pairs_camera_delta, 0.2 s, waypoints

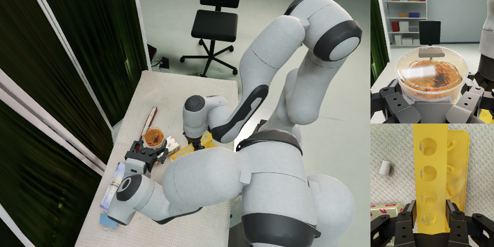R 37 105 991, 1 53 85, 57 69 -44, 38. L -123 63 853, 25 -71 66, 97 22 -14, 78. Camera 1002, 0 -52 -85

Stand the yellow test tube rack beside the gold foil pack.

R: position x=-6 y=+10 z=+11 rotation rx=+0.3 ry=-0.2 rz=+1.3 grip=-38 | L: rotation rx=-0.1 ry=+0.0 rz=+0.1 grip=-40
